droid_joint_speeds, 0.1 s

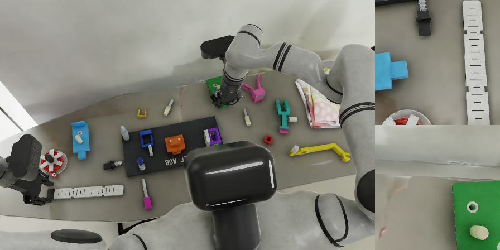R joints 71 89 -130 -64 -109 -80 224, 435 -127 32, 17 1 -98, 10 -100 0, 20. L joints -27 -46 137 70 61 68 -70, 260 406 28, -4 -25 -97, -99 14 0, 39. Camera -61 85 870, 47 -9 -88, -20 -98 0

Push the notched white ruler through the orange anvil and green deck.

[0.00, 0.00, 0.00, 0.00, 0.00, 0.00, 0.00, 1.00, 0.00, -0.09, 0.03, -0.03, 0.05, -0.06, -0.01, 0.37]
